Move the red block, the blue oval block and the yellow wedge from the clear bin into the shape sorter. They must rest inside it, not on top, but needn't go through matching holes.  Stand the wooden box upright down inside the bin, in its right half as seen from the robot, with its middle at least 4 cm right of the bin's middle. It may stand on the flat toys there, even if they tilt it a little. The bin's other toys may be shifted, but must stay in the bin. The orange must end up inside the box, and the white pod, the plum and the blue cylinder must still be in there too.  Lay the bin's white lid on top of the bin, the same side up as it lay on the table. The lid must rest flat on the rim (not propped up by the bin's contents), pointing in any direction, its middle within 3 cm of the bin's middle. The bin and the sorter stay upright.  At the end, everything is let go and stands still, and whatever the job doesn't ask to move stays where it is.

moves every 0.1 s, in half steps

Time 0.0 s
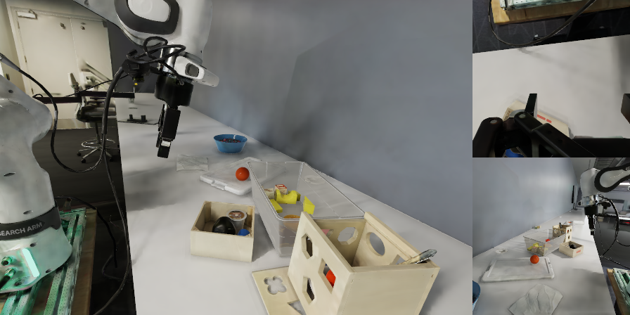C519 R461544379479597486468507595087e362450362

R530494499500506497460
R559490496501510493460
R561488497499512492462
R579488494498518490472
R592490492498522490481
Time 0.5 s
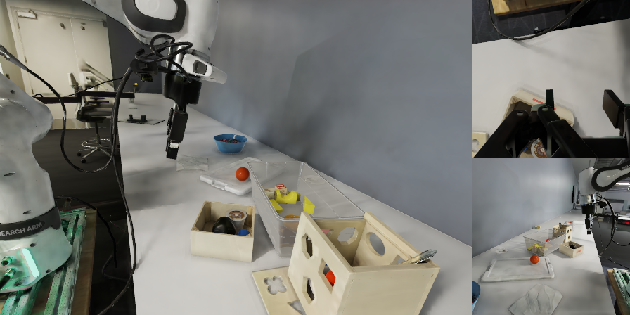C519 R468543379483598487473508596050e366449363

R607490489498524487491
R586492489498520490500
R589494489498522490500
R594494492498524487500
R606494491497528485500
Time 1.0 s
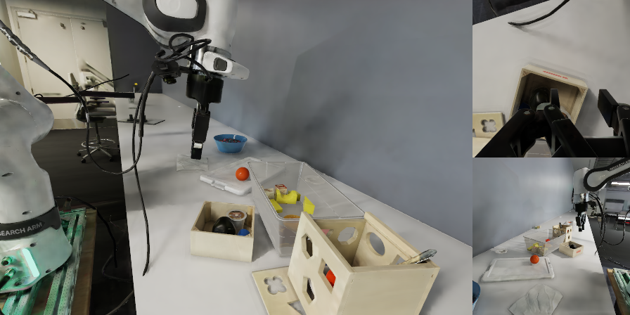C519 R482543379489599489485510598045e375447366

R584494491498522487500
R587498491498524487500
R594498489496526486500
R607498489497530485500
R586498489498522487500
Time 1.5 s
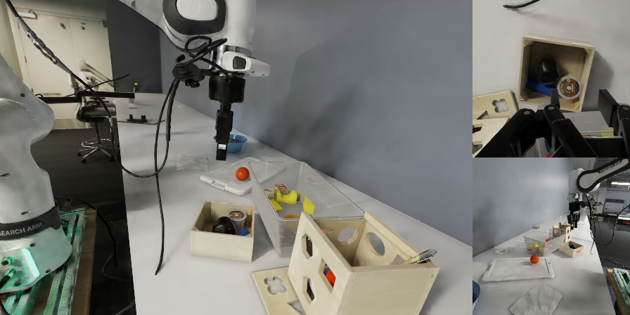C519 R497543378496599490500510599045e385446368

R589504489498522487500
R594506489496524486500
R605508488496528483500
R584506488498522487500
R588510486496522489500
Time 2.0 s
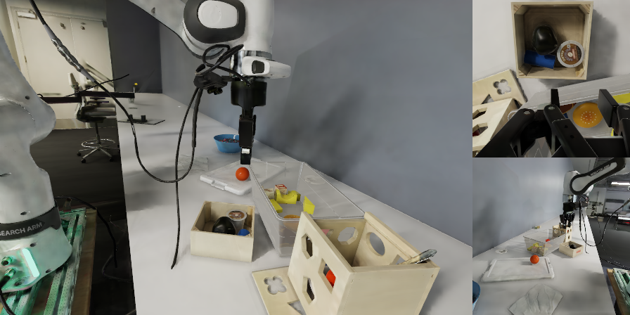C519 R511545378503599490514510599045e395446370

R594512486496524486500
R605514485496528483500
R584510485495522488500
R587514485495522488500
R594516483493522486500
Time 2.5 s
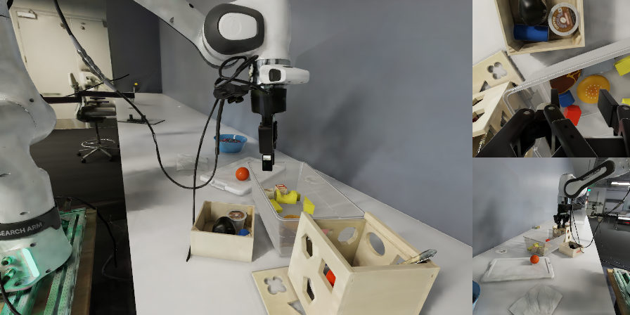C519 R524548377509599489527508596045e405448372

R605520482495526485500
R585516484495520488500
R587520485495520488500
R584520485495520488500
R584518485496520486500
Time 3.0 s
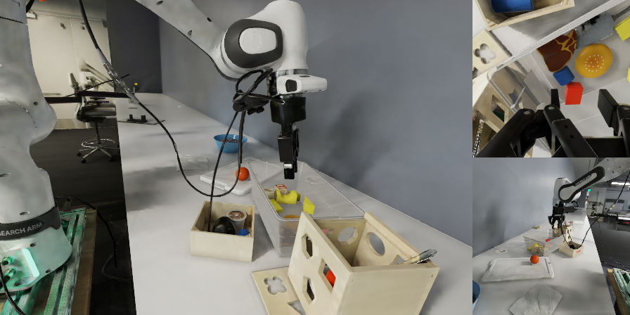C519 R538552376515598487539506592045e414451374

R578516486496518489500
R566512485495514490500
R557510486497512492500
R550506488497510492500
R545504488495510493500
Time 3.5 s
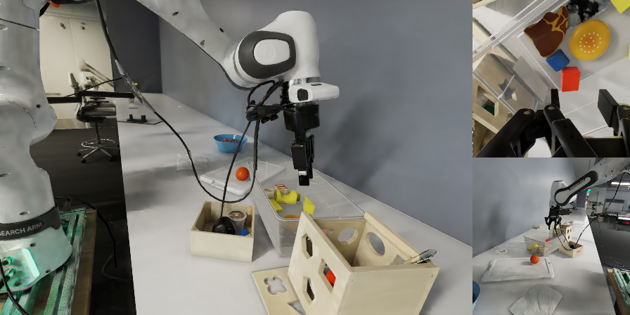C519 R546555375518597485546505589045e421454375

R539504489495508493500
R536504489495508493500
R536504489497508495500
R536504489497508495500
R533502489497506495500
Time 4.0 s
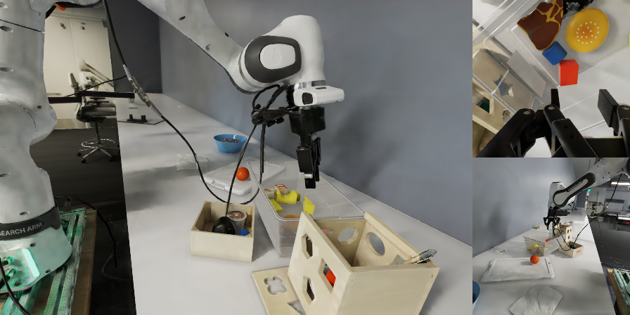C519 R550556375520597485549504587045e424455375

R526500491495506496500
R521498491495504496500
R518496492495504496500
R515496492
R515496492
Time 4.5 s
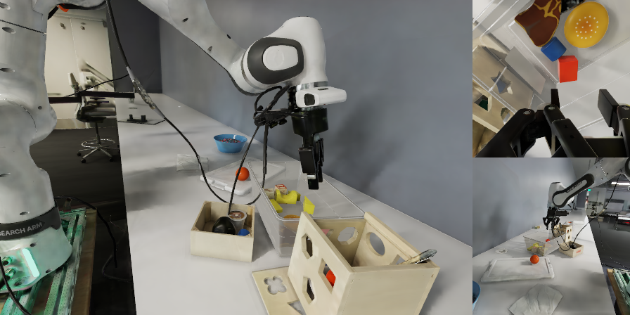C519 R552556375521596483550504586045e425456375

R514498493
R510500495
R505500497
hold
hold
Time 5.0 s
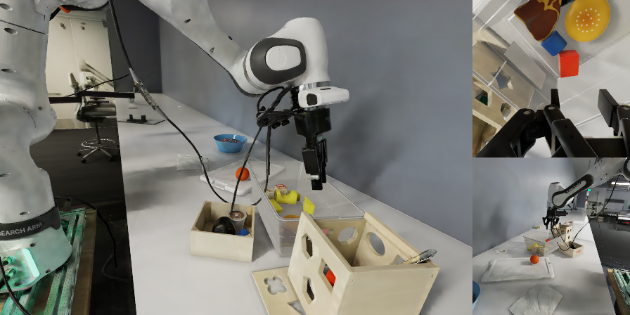C519 R553556374521596482551505586045e427457376

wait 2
R500528503502496501500
R502556501502494501500
R507584498502492501500
R509600492500494503500
R508590488500494503500
R509582484
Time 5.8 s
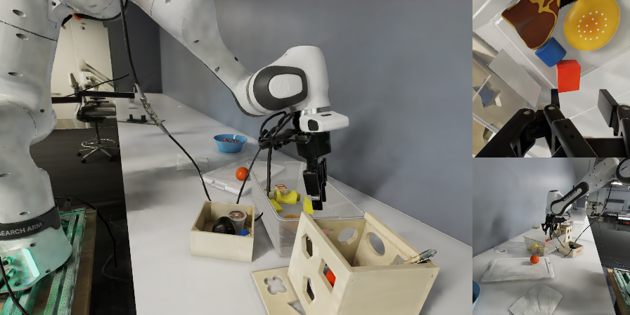C519 R556570373521596482550505586045e433461376

R509568484
R509558484
R509548487
R506530490
R507524492
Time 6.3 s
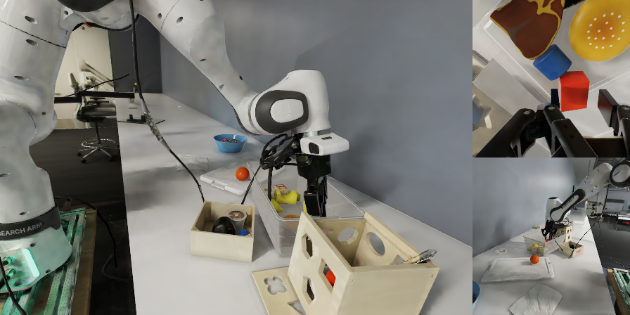C519 R557580372521596482550505586045e438465377

R507520492
R507520492
R506520490
R506520490
R508520491
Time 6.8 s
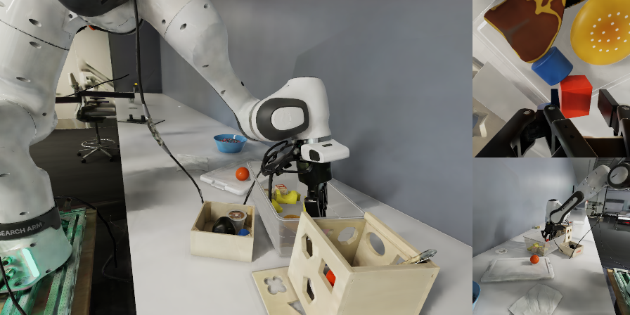C519 R558584371521596482550505587045e440466377

R508520491
R507514492
R504508493
R502502494
R502500494
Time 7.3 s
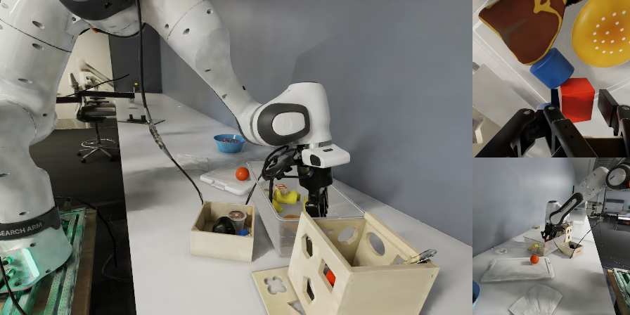C519 R558586371521596482550505587045e441468377

R502500494
R502500494500496500460
R501500496502496501460
R500500497502498501460
R499502502503498500466
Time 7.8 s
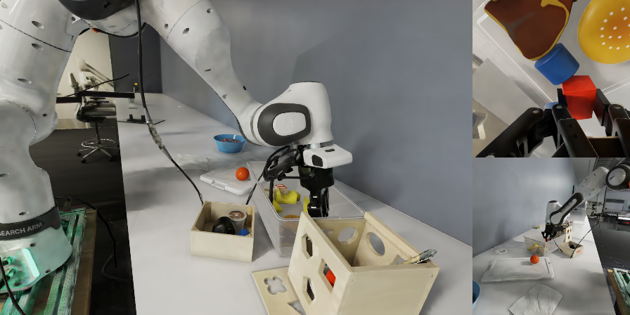C519 R559586369521596482548506587033e441468377

R499502504503500500467
R499502507503500500467
R498502506
R498502506
R498502506
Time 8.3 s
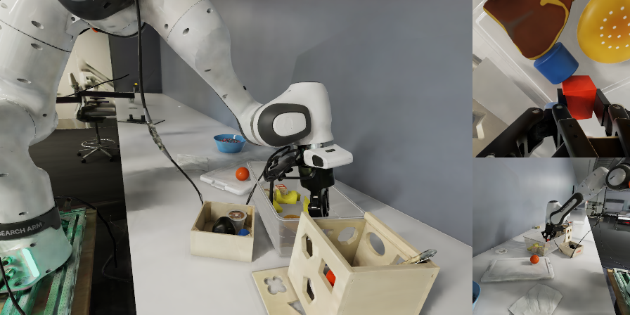C519 R559586370522596483548505588033e441468376

R496502505
R497502503
R497502503
R496502502
R496502502
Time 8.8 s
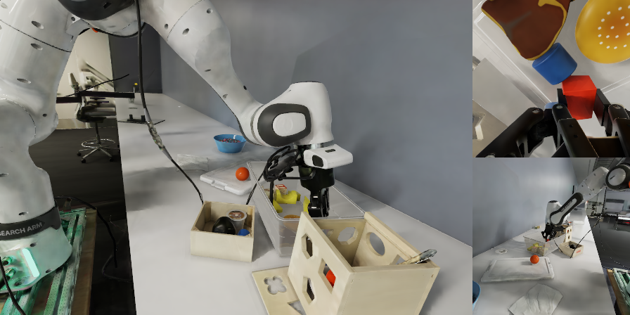C519 R559586370522596483548504588033e441467376

R496502502
R496502502
R496502502
R496502502
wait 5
R489470506
R482436511
R472390518
R462348520
R456322502506500502490
R460360494506502502490
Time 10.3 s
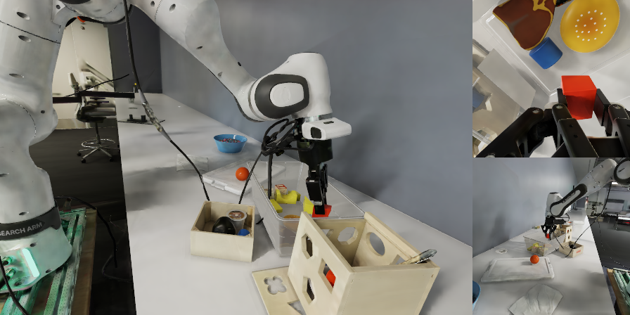C519 R557569374522597486548502588033e433461376

R461364475513500503490
R467378437521500503490
R473374406531500503490
R480390388533500502490
R489406387530500502490
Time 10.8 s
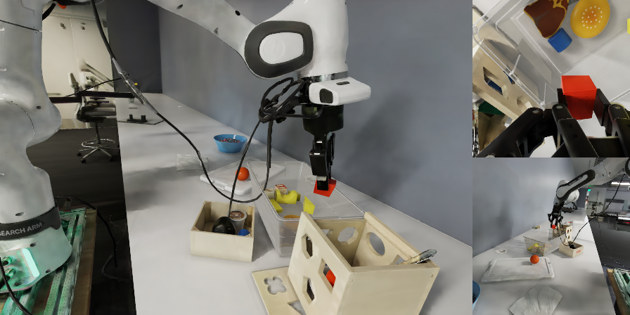C519 R552550363521598503549487586033e424455370

R497424400527498502490
R502444428519498503490
R507454427517498502490
R511460425516498503490
R513466421516498503490
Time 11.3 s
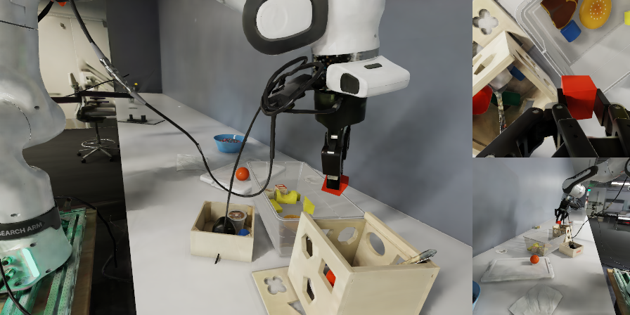C519 R550542349520596517548475584033e423454365

R515470421514500502490
R516476435511500502490
R516478445509500502490
R516480453506498502490
R515480458
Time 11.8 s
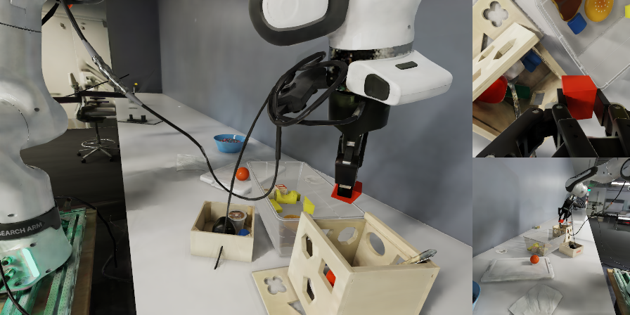C519 R550541340520595525548469582033e426456361

R514482459503498503490
R511482462
R511482462503500503490
R510480464
R509480462503500503490
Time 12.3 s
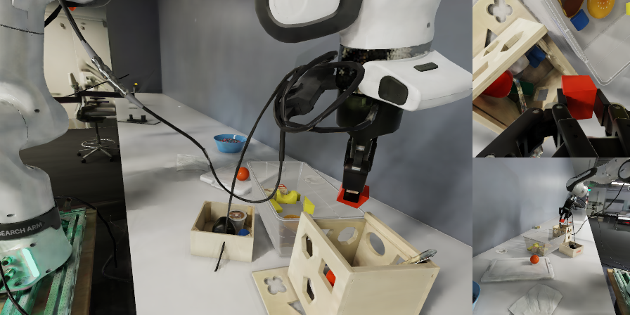C519 R551541336519594527548467581033e428458360

R509482468
R508482472
R508484478
R507484482
R507482482
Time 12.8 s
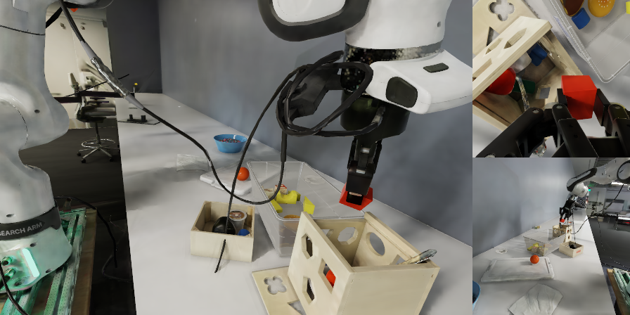C519 R551540335519594528548466581033e429458359

R507482482
R506484484
R505490488
R504496493
R501502496
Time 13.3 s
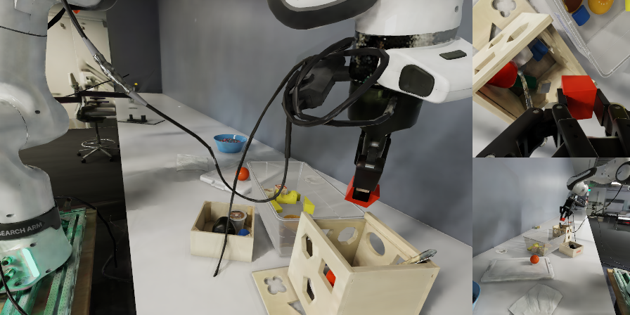C519 R552538333519594528548466581033e430459358

hold
hold
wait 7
R499526492500506500490
R504554483500514500490
R507560482500514500490
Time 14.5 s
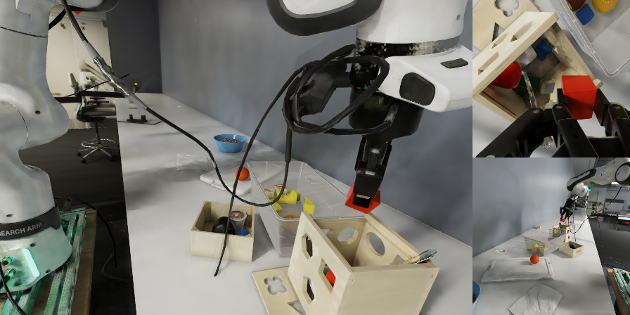C519 R552541331518594527550467580033e431460358

R511580494500512500490
R516588506501508498490
R517588514501506496490
R519590521501506496490
R517584526504504495490
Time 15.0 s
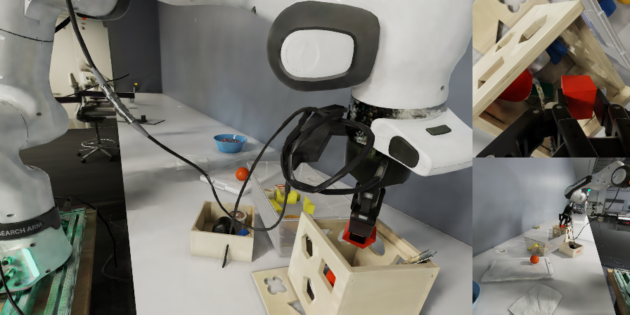C519 R554556330517595525553470579033e435463358

R516574524505504494490
R514562520505504494490
R513552516505502494490
R511542515504502493490
R511534515504502493490
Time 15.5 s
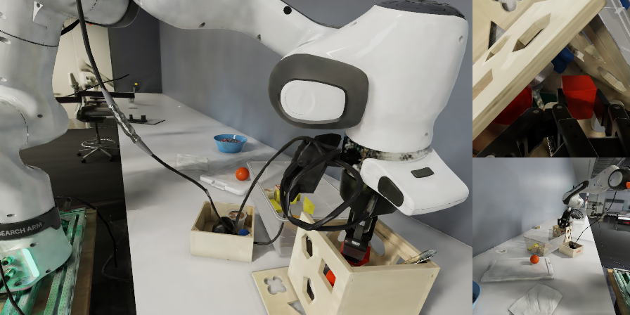C519 R555567332517595525554470579033e438466358

R511530515504502493490
R508526515505500494490
R510526513505500494490
R510526513505500494490
R511526512504502493490
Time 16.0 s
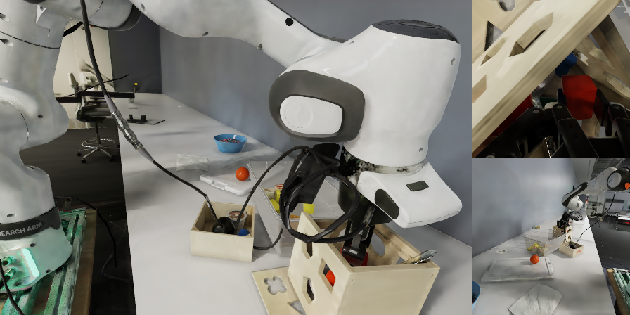C519 R555570333517595525553469579032e439467358

R509520511504502493490
R508514512504502493490
R506508511505502494490
R506506511505502494490
R506506511505502494514
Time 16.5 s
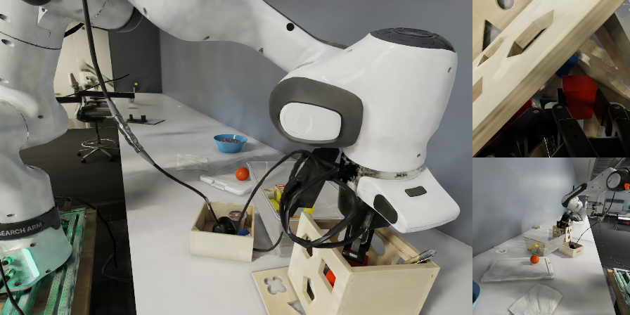C519 R556572333518595525553469579032e440467358

R505506510505500494511
R503506508502500494511
R500506506501500496506
hold
hold
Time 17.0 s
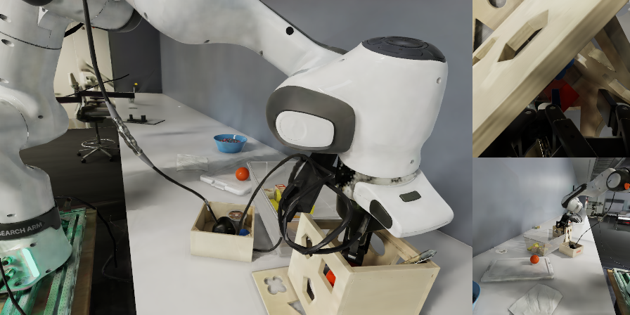C519 R557573334521594527553466578044e440467358

R497496500
R497494497
R497494497
R497494497
R497494500
R497496500
R497498500
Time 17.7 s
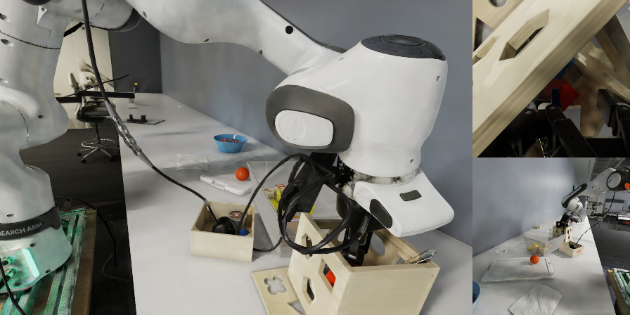C519 R557573334521594526553466578044e440467358

hold
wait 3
R495468496
R492436491
R485392484
R477360478
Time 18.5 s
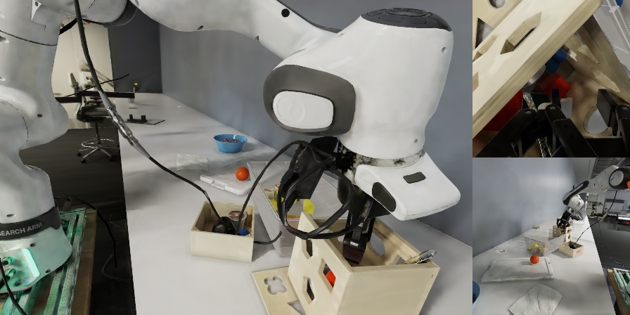C519 R556564334523593528552464578044e436464358

R474356488492490506500
R473366501484480510500
R478410531477470512500
R486448556473464513500
R493486576470458514500
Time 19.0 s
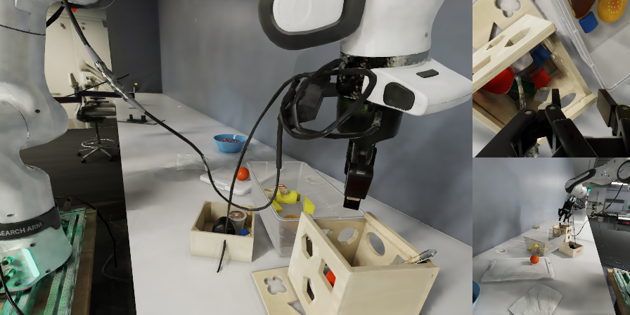C519 R551543339516596523539472588044e429458361

R496506584468454512500
R496518584468452512500
R493524579467452511500
R494520547475466508500
R491530545475468508500
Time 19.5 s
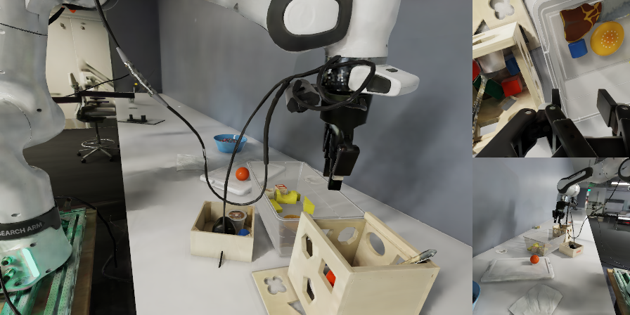C519 R550546356507599511513488598044e429458367

R492536543475466508500
R494532534478472507500
R499536538478472504500
R502538531479474503500
R505540525480476501500
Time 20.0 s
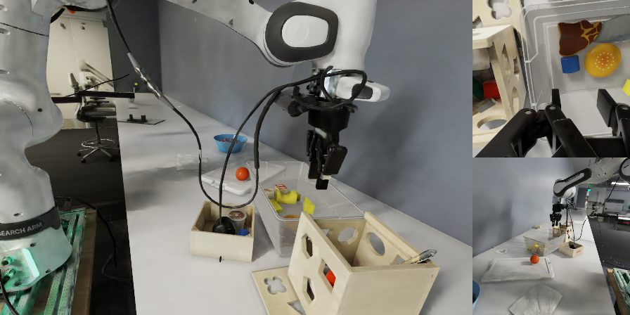C519 R547551365502600502495498600044e429458370

R507538522480480501500
R511530512484484500500
R513526509486488501500
R515524505487488500500
R516522503487490500500
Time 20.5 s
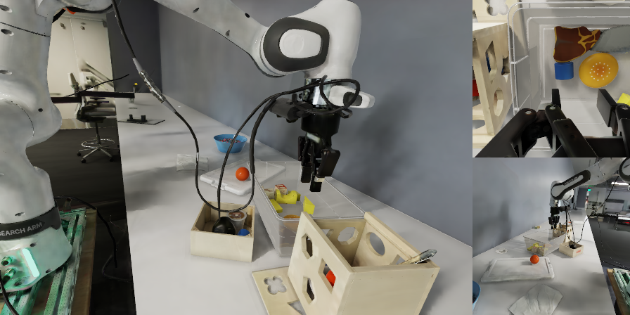C519 R546555370500600497486503599044e430458372

R516522503487490500500
R516522503489490498500
R517522504489490498500
R516522503489492498500
R517518499490494499500
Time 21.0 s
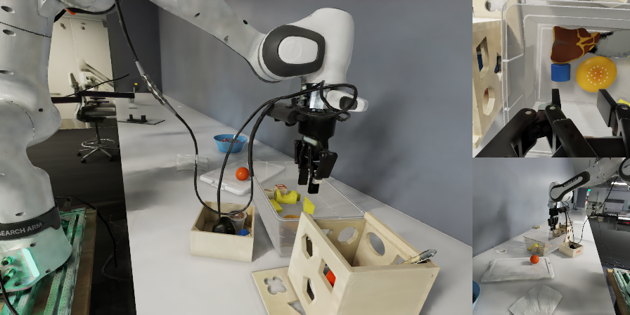C519 R545557372500600494481505598043e430459373

R517514496491498498500
R518510492491498498500
R519508490491498498500
R519508490491500498500
R518508492493500499500
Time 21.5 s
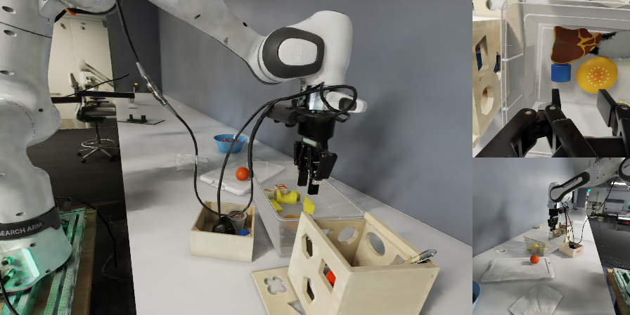C519 R546558372500600493480507598043e430459373

R517508493494500498500
R515504495
R512500495
R508498497
R507496498
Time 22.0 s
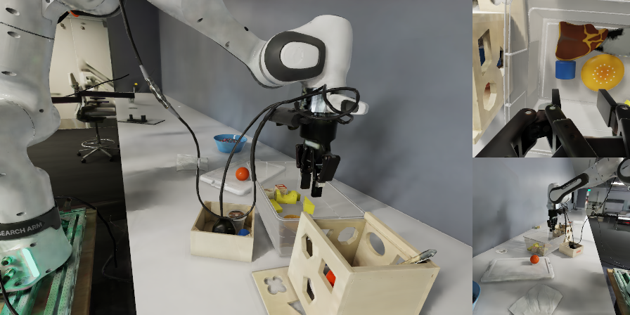C519 R548559371501600491479509597043e432460373

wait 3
R494500500
R494500500
R494500500
R494500500
R494500500
R494500500
R496500502
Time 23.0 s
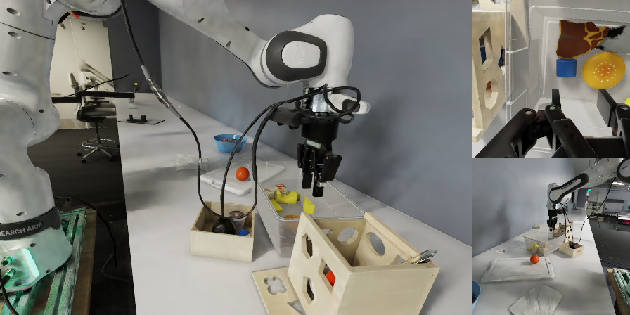C519 R548559371501600491480509598043e432460374

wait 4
R498526496
R498554490
R498582487
R503600484
R506590487
